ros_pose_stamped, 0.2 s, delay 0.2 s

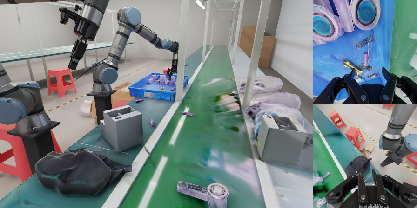R 331 -350 349, -21 -44 -87, -74 65 -15, 31. L 502 586 84, 2 -46 -89, 95 -27 16, 88. Camera 835 -917 477, -29 89 -36, 95 31 1
right_pose: {position: {x: 0.3306, y: -0.3495, z: 0.3487}, orientation: {x: 0.383, y: -0.888, z: 0.166, w: 0.192}}
right_gripper: {position: 0.0314}
left_pose: {position: {x: 0.5020, y: 0.5862, z: 0.0844}, orientation: {x: 0.787, y: 0.570, z: -0.132, w: 0.197}}
left_gripper: {position: 0.0876}

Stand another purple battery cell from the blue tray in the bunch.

right_pose: {position: {x: 0.3304, y: -0.3495, z: 0.3487}, orientation: {x: 0.383, y: -0.888, z: 0.166, w: 0.193}}
right_gripper: {position: 0.0318}
left_pose: {position: {x: 0.5022, y: 0.5863, z: 0.0778}, orientation: {x: 0.789, y: 0.566, z: -0.133, w: 0.196}}
left_gripper: {position: 0.0476}
